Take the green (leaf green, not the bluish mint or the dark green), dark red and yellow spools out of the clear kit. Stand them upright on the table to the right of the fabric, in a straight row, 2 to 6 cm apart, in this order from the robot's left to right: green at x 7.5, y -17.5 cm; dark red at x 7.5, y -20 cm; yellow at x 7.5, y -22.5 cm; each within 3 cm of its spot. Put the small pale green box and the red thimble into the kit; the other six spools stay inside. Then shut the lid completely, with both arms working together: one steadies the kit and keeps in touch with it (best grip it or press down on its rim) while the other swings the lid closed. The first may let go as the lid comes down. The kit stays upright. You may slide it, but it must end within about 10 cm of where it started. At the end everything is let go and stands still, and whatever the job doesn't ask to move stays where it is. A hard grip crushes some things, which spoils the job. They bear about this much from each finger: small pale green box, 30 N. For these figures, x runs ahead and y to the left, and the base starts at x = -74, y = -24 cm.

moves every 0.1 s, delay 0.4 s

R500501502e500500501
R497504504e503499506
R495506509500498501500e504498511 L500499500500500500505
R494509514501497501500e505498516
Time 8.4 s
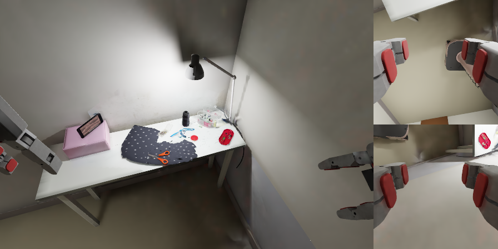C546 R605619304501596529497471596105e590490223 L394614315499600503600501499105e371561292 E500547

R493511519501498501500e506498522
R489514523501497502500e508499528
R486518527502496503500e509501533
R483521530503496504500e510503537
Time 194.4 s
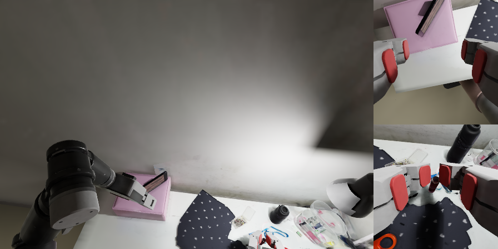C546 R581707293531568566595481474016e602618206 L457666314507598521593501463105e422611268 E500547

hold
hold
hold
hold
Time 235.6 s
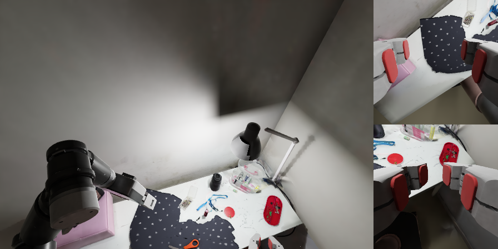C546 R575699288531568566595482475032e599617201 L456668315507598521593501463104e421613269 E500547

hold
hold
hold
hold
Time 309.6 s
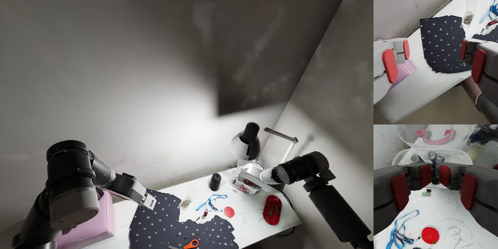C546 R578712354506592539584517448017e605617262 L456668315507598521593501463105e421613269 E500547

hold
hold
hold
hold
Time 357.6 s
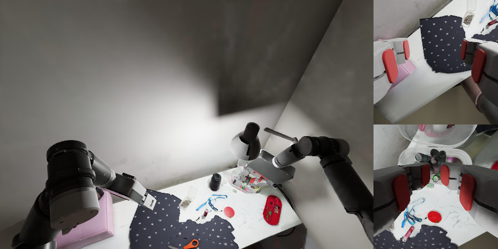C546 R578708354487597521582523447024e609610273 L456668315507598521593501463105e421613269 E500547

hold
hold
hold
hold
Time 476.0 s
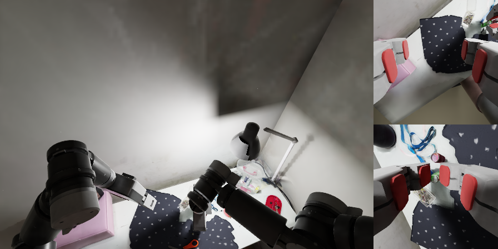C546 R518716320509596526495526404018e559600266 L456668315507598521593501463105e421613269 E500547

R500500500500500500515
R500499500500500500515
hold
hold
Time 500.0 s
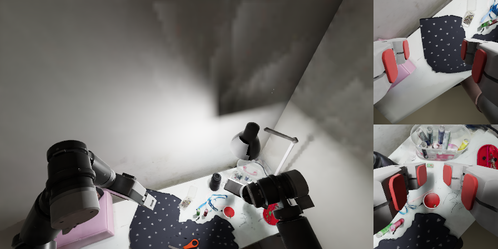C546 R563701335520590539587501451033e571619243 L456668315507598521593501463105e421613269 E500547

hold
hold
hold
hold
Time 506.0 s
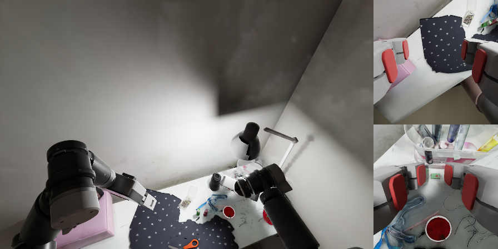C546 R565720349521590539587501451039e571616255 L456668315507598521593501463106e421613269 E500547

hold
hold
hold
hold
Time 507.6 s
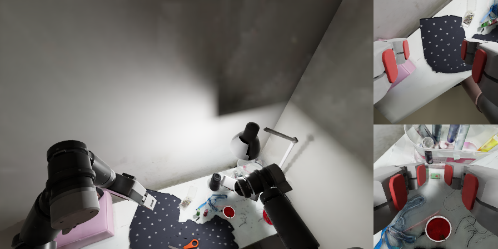C546 R565720349521590539587501451039e571616255 L456668315507598521593501463104e421613269 E500547

hold
hold
hold
hold
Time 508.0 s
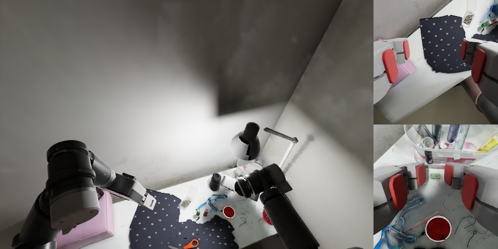C546 R565720349521590539587501451039e571616255 L456668315507598521593501463105e421613269 E500547

hold
hold
hold
hold
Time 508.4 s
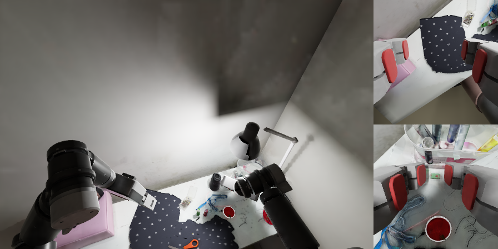C546 R565720349521590539587501451039e571616255 L456668315507598521593501463105e421613269 E500547

hold
hold
hold
hold
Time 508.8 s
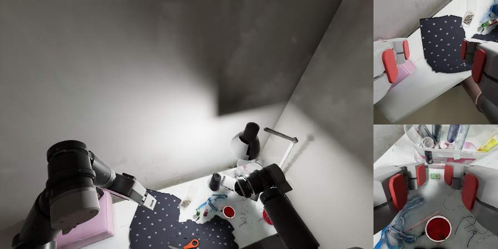C546 R565720349521590539587501451039e571616255 L456668315507598521593501463104e421613269 E500547

hold
hold
hold
hold
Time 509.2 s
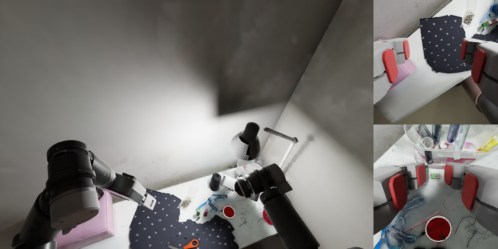C546 R565720349521590539587501451039e571616255 L456668315507598521593501463105e421613269 E500547

hold
hold
hold
hold
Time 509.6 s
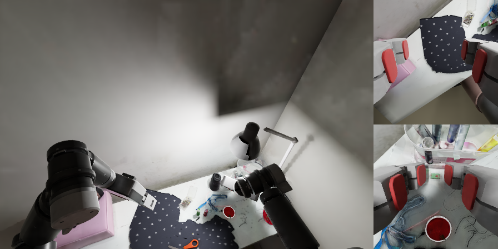C546 R565720349521590539587501451039e571616255 L456668315507598521593501463105e421613269 E500547

hold
hold
hold
hold
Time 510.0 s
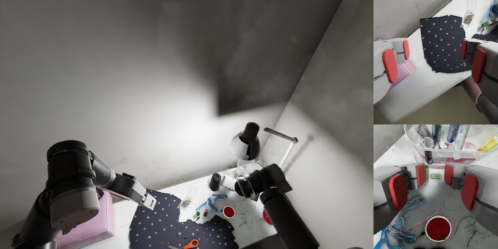C546 R565720349521590539587501451039e571616255 L456668315507598521593501463104e421613269 E500547

hold
hold
hold
hold
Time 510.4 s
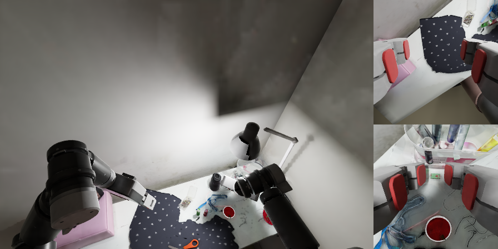C546 R565720349521590539587501451039e571616255 L456668315507598521593501463105e421613269 E500547

hold
hold
hold
hold
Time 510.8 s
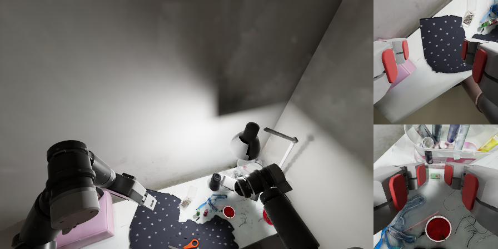C546 R565720349521590539587501451039e571616255 L456668315507598521593501463105e421613269 E500547

hold
hold
hold
hold
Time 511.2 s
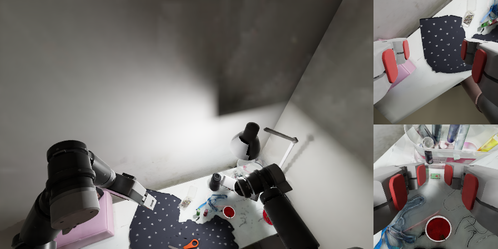C546 R565720349521590539587501451039e571616255 L456668315507598521593501463104e421613269 E500547

hold
hold
hold
hold
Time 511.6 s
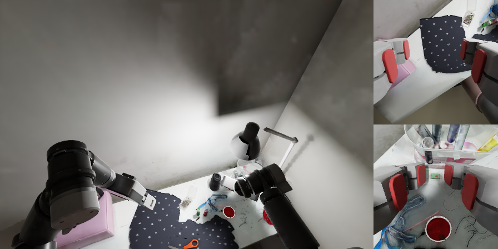C546 R565720349521590539587501451039e571616255 L456668315507598521593501463105e421613269 E500547

hold
hold
hold
hold
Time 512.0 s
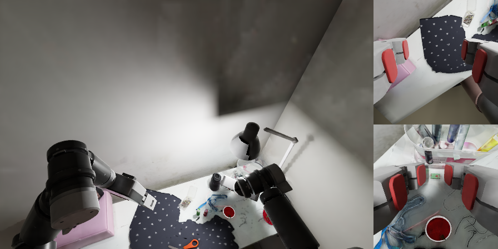C546 R565720349521590539587501451039e571616255 L456668315507598521593501463105e421613269 E500547

hold
hold
hold
hold
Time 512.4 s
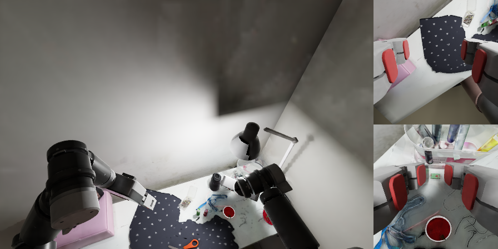C546 R565720349521590539587501451039e571616255 L456668315507598521593501463104e421613269 E500547

hold
hold
hold
hold
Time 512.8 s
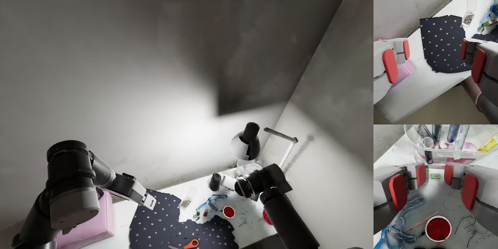C546 R565720349521590539587501451039e571616255 L456668315507598521593501463105e421613269 E500547

hold
hold
hold
hold
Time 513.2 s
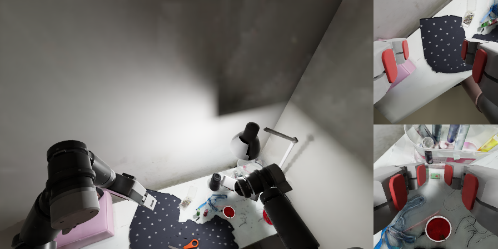C546 R565720349521590539587501451039e571616255 L456668315507598521593501463105e421613269 E500547

hold
hold
hold
hold
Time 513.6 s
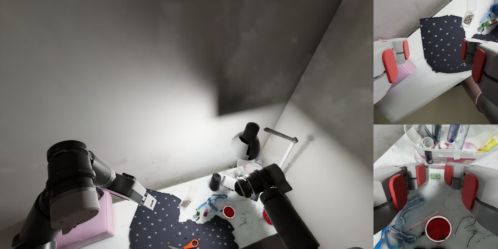C546 R565720349521590539587501451039e571616255 L456668315507598521593501463104e421613269 E500547

hold
hold
R500502500
R500504500
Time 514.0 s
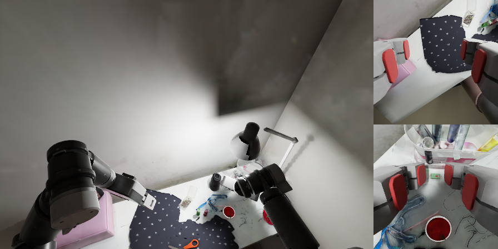C546 R565720349521590539587501451039e571616255 L456668315507598521593501463105e421613269 E500547

R500504499500501500500
R500503499
R499503500
R500503500
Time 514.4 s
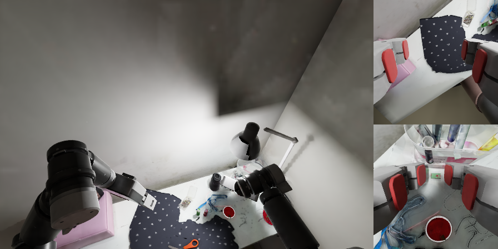C546 R564721349521590539587501451039e571616255 L456668315507598521593501463105e421613269 E500547

R501502500
R501502501
R500502501
R500502501
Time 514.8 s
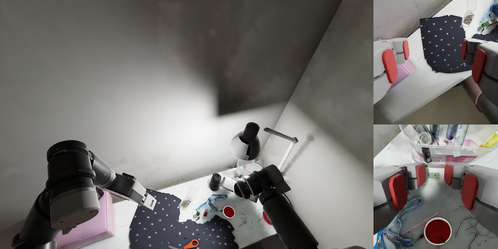C546 R565723348522590539587501450039e571616256 L456668315507598521593501463105e421613269 E500547

hold
R501500501
R501500502
R501501502
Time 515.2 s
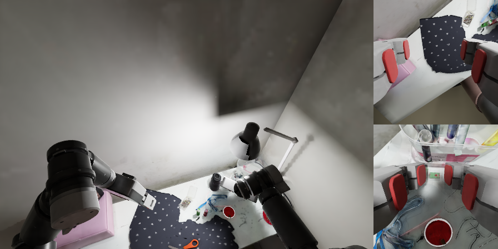C546 R565724349521590539587501450039e571616256 L456668315507598521593501463105e421613269 E500547

hold
R501500502
R501500502
R501500502
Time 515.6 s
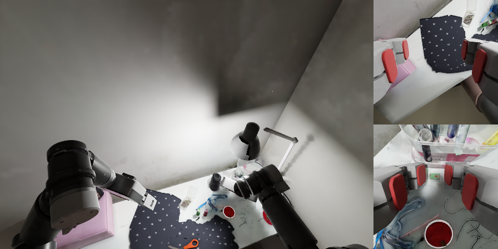C546 R565724349521590539587501450039e571615257 L456668315507598521593501463105e421613269 E500547

hold
hold
hold
hold
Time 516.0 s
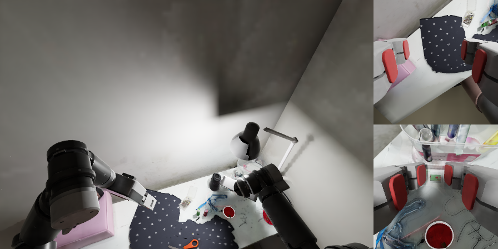C546 R565724350521590539587501450039e571615257 L456668315507598521593501463104e421613269 E500547

R500501500500501500483
R500502500500501500483
hold
hold
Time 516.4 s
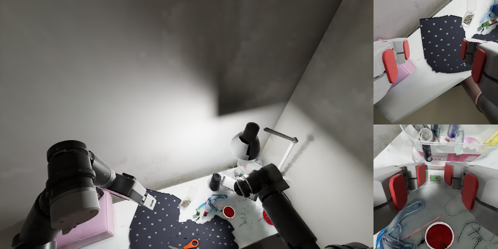C546 R566724350521590539587501450039e571615258 L456668315507598521593501463105e421613269 E500547

R500501500
hold
hold
hold
